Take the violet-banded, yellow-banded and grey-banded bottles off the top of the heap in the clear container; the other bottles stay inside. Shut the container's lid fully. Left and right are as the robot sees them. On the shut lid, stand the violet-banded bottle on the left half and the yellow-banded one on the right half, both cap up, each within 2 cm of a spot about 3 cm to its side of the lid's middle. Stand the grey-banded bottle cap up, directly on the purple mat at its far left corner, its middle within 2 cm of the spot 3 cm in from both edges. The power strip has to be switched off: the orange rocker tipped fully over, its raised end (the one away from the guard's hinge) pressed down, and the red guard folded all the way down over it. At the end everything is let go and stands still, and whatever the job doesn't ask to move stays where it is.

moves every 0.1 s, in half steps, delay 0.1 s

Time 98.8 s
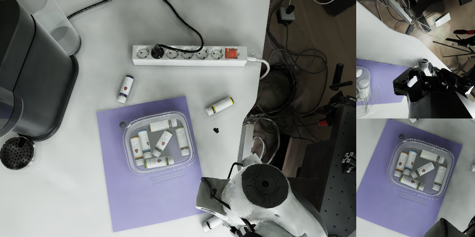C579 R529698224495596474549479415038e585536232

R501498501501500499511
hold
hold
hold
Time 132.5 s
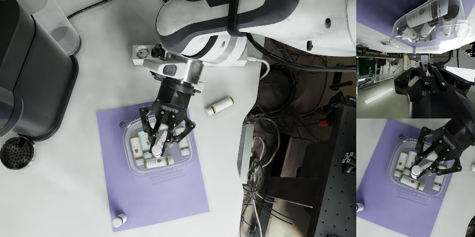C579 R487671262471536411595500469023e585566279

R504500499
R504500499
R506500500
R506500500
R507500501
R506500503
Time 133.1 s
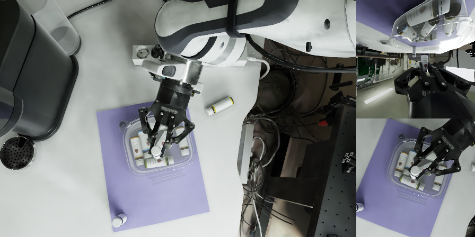C579 R487671262472536411595500470023e585566279

R506500503
R506500500
R504498499
R506500497
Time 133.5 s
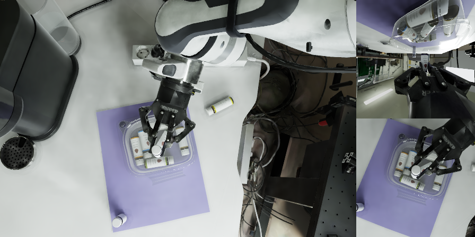C579 R487671262472536411595500470023e585566278

R506500497
R506502497
R506502497
R504500499
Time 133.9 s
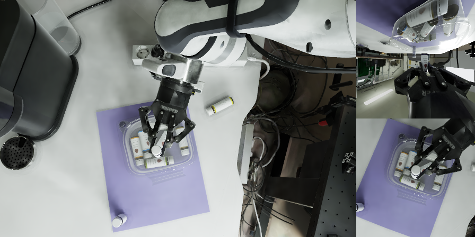C579 R487671262472537411595500470023e585566278

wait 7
R500508500
R501514499
R501520499
R500524500
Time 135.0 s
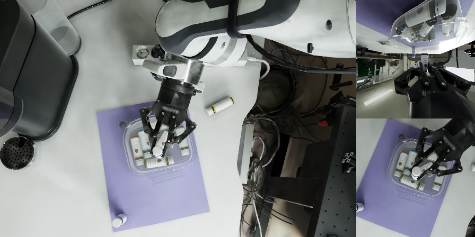C579 R488671262472537411595499470024e585565278

R497528500
R494526500
R493524501
R490522502
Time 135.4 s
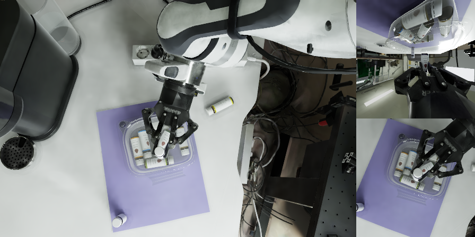C579 R489672262472537411595498470024e585566278

R490522502
R490520502
R490520502
R490518502
R490514502
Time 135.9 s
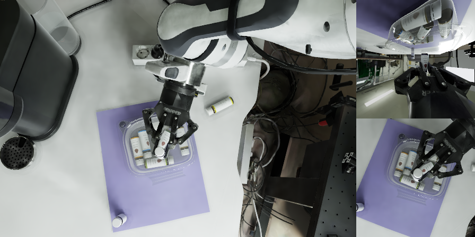C579 R489673262472537411595498469024e584566278

R490508502
R490502504
R493498504
R496498501
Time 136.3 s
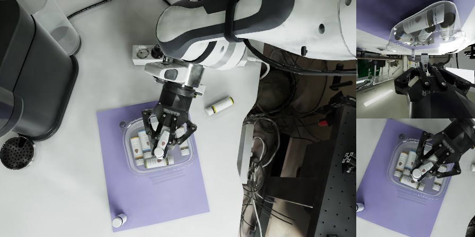C579 R488675262472537411595499470024e584568279

hold
hold
hold
hold
R501498499500500500533
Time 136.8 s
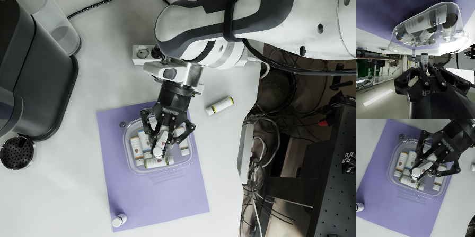C579 R488675262472537411595500470024e584568279

R501498499500500500533
R501498499500500500533
R503498500500500500524
R503500500500500500511
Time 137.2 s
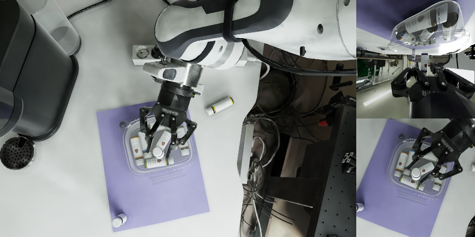C579 R488674262472537411595500470051e584568279

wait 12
R509478520
R515456539501500499500
R522436549508502489500
R525420552515502481500
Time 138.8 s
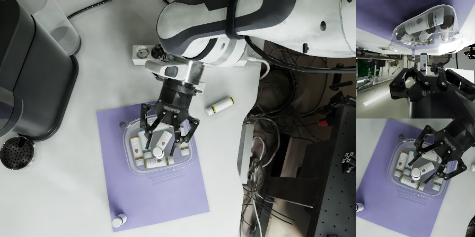C579 R489673264472537412595500470056e585567279

R526416542525504469500
R531418528531504460500
R543434522535504456500
R551450522539506454500
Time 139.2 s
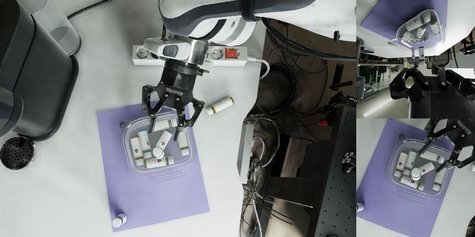C579 R492664272476549416594491468056e588559276

R558470529541510456500
R564484535542512457500
R567492540543514459500
R568494542542516460500
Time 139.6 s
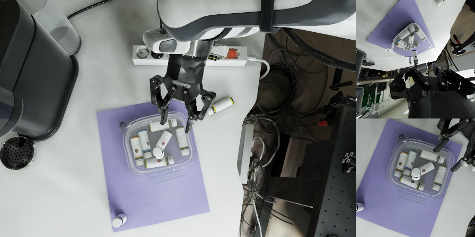C579 R500660277487567427591478463056e590548267

R567492543543516461500
R565488542543516461500
R563488542544518464500
R561486540545518466500
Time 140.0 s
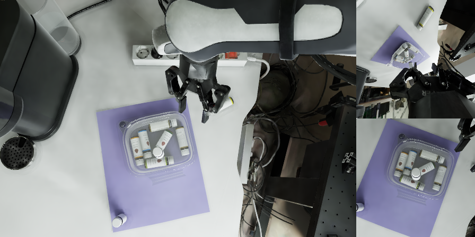C579 R510661284498582443583470454056e592542261

R557492539545520466500
R554496536545520468500
R548504531546520470500
R543512528546520473500
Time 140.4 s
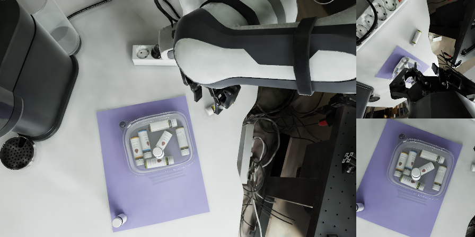C579 R518663290510592461574467441056e593538255

R538520524546520473500
R533524521548520474500
R526532520549520475500
R520538517548520477500
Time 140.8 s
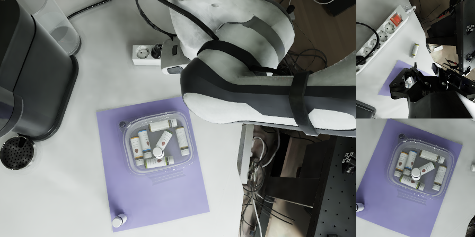C579 R524668294523596482564471429056e591537251

R513548515549520478500
R507558515549520478500
R503562517549520481500
R500558517544518484500
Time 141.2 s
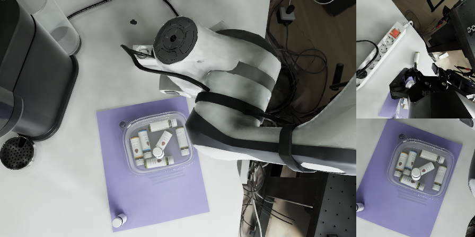C579 R528676295534594502556481419056e587539247

R496548518539516488500
R495536520530512493500
R490524521524510496500
R486514523520508497500
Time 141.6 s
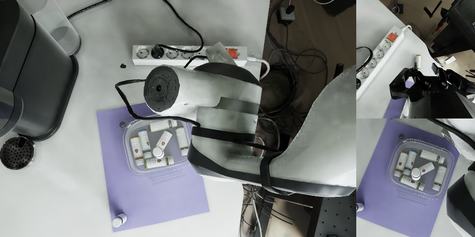C579 R530685295542590515550491414056e580543245

R485510524518508498500
R483508523517506500500
R482510521517506500500
R483510520517506500500
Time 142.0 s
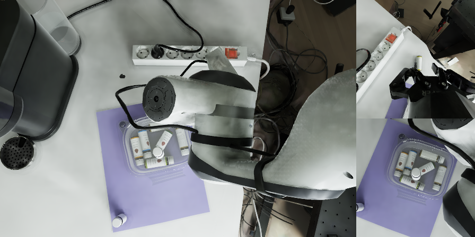C579 R531688295544588518549494413056e577546245

R482506519514506500500
R480502517513506501500
R479496519511504503500
R480492520511504503500
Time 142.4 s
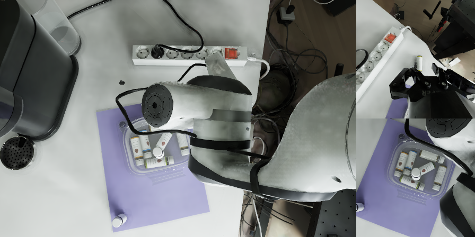C579 R531690295545587520548496412056e576547244

R482490519510504501500
R483490517510504501500
R485492513507502501500
R490496507
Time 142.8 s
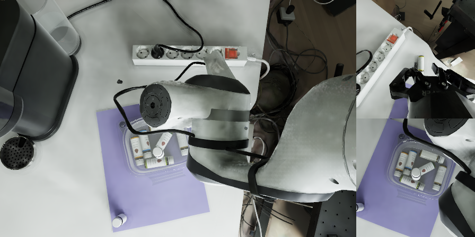C579 R529689297544587522547498412056e575547244

R496500504
hold
hold
hold
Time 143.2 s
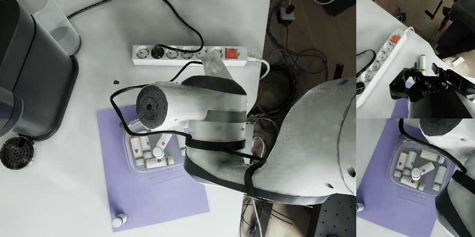C579 R528689298544587523547500411056e574548243

hold
R501496499
R501496499
R501496499
R503496497
R501498499
R504512499
R506522497
R506530497
R506530497
R501532499
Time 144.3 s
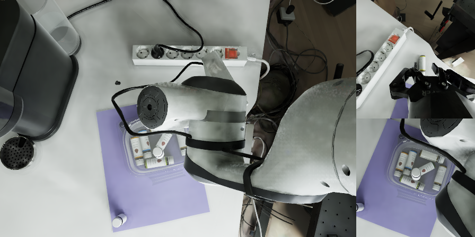C579 R529691298545586523546499411056e574549243

R497530500
R496530501
R493530501
R492530503
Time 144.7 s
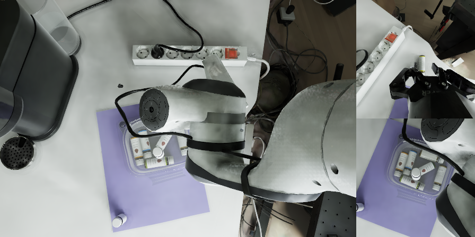C579 R530694297546586523547499411056e573550244

R492530503
R492524503
R493518504
R493514504
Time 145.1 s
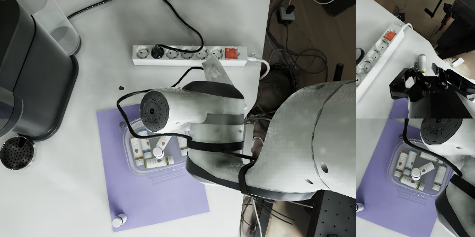C579 R530696297546586523547499412056e571552244

R492510503
R494510503
R496508501
R499504501
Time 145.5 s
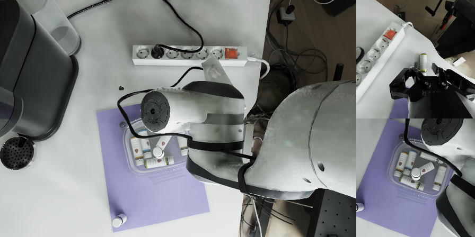C579 R529697298545586523547500412056e571552244

hold
hold
hold
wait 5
R501498499500500500460
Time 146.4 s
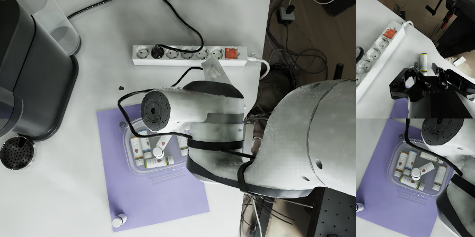C579 R529698298544587523547500411056e571553245

R501498499500500500460
R501498499500500500460
R501498499500500500461
R501500499500500500477
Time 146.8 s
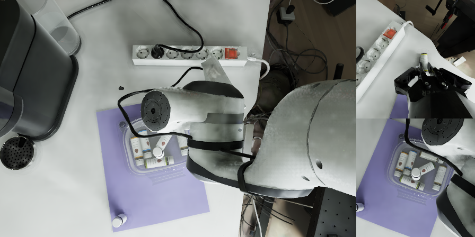C579 R529698298544587523547500412024e571553245

R501498499500500500477
R501498499500500500477
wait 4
R497470497497500503490
R496442496496500507490
R483426489486498520490
R477418480475498531490
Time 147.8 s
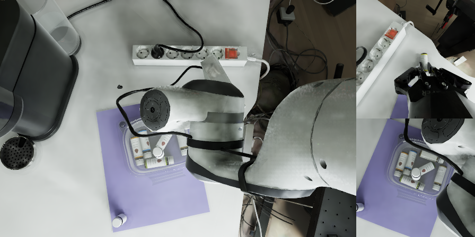C579 R528696298543587523547501412023e573551245

R474420472465496541490
R476424468461496546490
R477428466461496548490
R474432463461494548490
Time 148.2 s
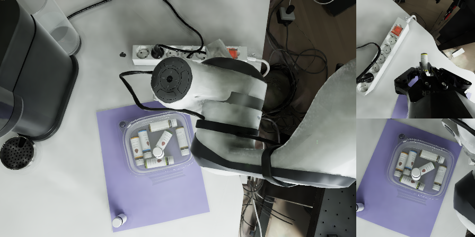C579 R521685297525596511548498412023e582542247

R470434462464494548490
R467436465464494548490
R466436466467494548490
R464438468468496550490
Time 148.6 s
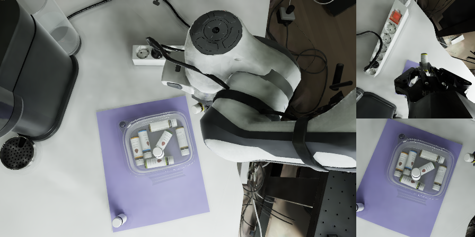C579 R516676293502600493551493415023e592536249

R462444471468496550490
R460448472469496551490
R456458471469496551490
R452466472472496551490
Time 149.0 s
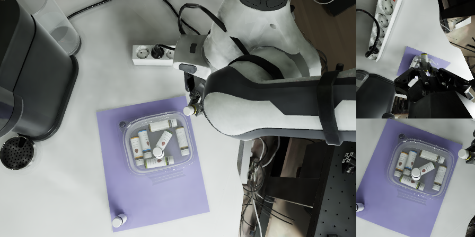C579 R509668289478595476555492417023e599533251

R447476471472498551490
R443486469471498550490
R436500468469496551490
R429510470468496553490
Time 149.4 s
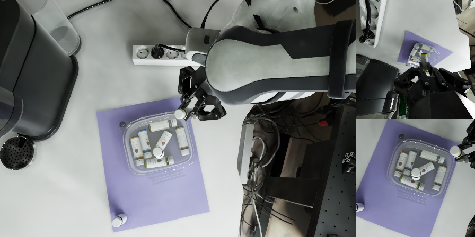C579 R503664284457583464558495419023e602534255

R439512482475498540490
R436512491476500538490
R435506492478502537490
R433502491479502538490
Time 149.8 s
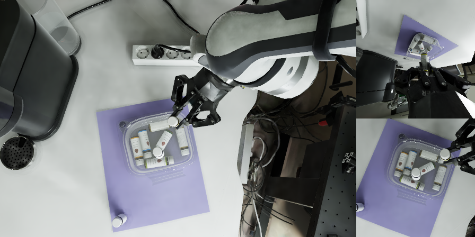C579 R497666280445569454561496421023e601538262

R445500496483504531490
R455506500486504526490
R462510505489504520490
R465510505490504518490
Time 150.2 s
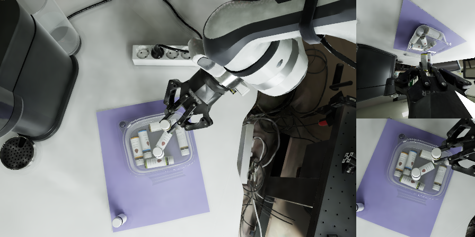C579 R492667278438559449562497422023e600542268

R466512503492504517490
R466512503492504517490
R469512503492506517490
R472510506493506516490
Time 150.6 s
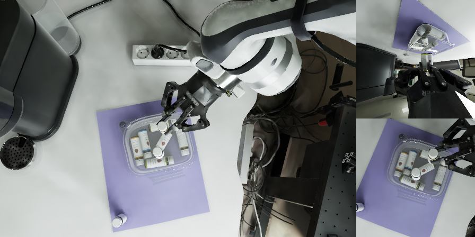C579 R491670277436556447563498422023e599545271

R475506509494506514490
R477500509494506511490
R477496509494506511490
R479496507494506511490
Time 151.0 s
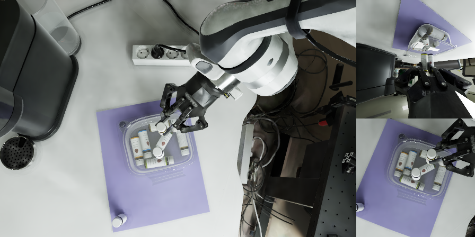C579 R490671277435554447563498422023e599547272

R479496507496506510490
R485500507497504509490
R489502506497502506490
R494502503
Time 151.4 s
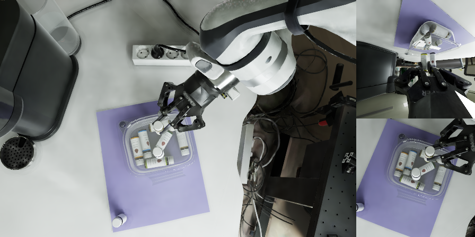C579 R488670277432551447561499421023e599548273

hold
hold
hold
R501496499
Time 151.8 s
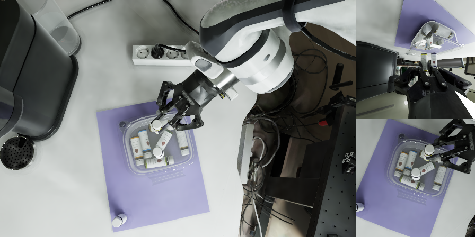C579 R487671278431549447561500421023e598549275

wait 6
R503504500
R503510500
R503516500
R503522503
R503528503
R503528503
R503526503
R500524503
R500520503
R499520504
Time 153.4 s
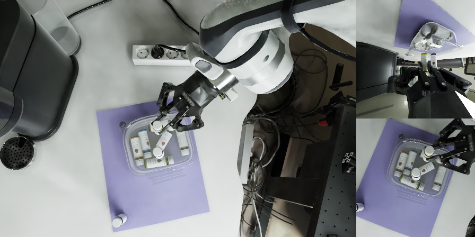C579 R487672278431549446561499421024e598550275

R499518504
R499518504
R497514503
R496510501
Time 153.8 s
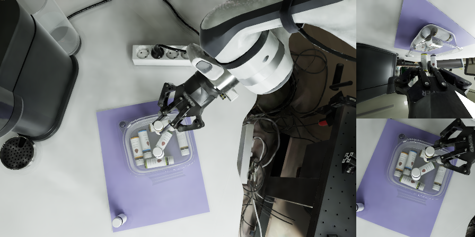C579 R488673278431549447561499421024e598550276

R496504501
hold
hold
hold
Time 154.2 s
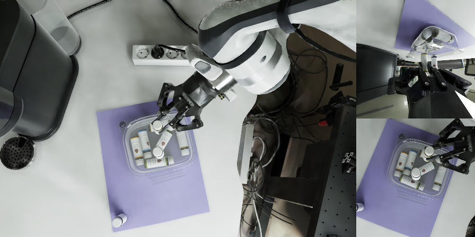C579 R487674278431550447561500421024e597551276

hold
R504498499
R504498499
R504498499
R504498499
R504498499
R504498499500502500540
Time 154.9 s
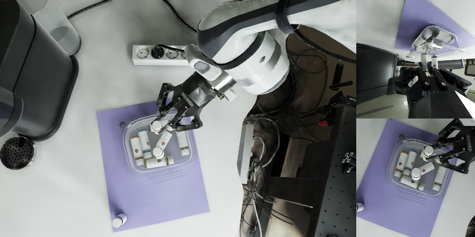C579 R487675278431550447561500421024e597551276

R504498499500502500540
R504498499500502500540
R504498499500502500540
R503498497500502500540
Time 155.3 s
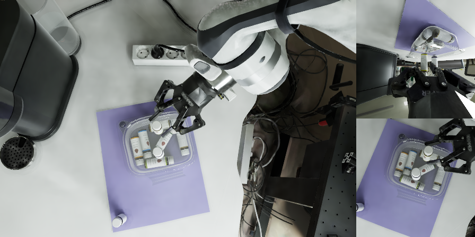C579 R487675278431550447561500421053e597551276

R503496497500500500529
R503496497500500500516
R501496499
R501496499
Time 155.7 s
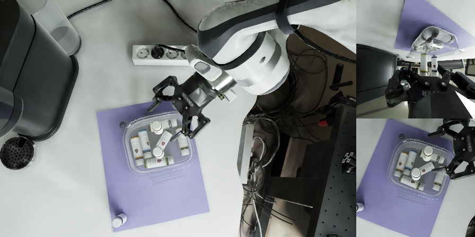C579 R487675278431550447561500421088e597551276

R501496499
hold
hold
hold
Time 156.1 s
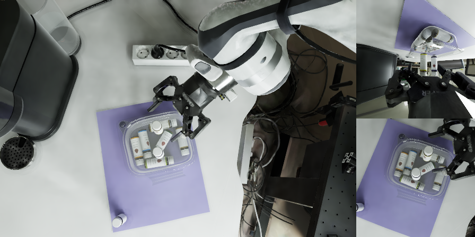C579 R487674278431550447561500421088e597550275

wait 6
R513482510507500490500
R526464520514500480500
R537438528521500470500
R547418529528498463500
R548398525531498460500
